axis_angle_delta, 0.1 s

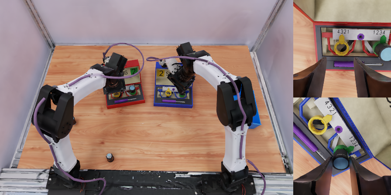R 408 -141 71, 21 26 -94, 80 -60 1, 29. L 389 167 80, 50 11 -86, 21 -98 -1, 45. Camera -184 -10 942, 53 3 -85, 3 -100 -2

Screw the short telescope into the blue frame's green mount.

right position: 0.8 -0.4 -0.6; rotation: -0.03 -0.11 -0.99 16.6; gripper: 1.2
left position: 0.0 0.0 0.0; rotation: -0.44 -0.90 0.03 0.1; gripper: 4.5
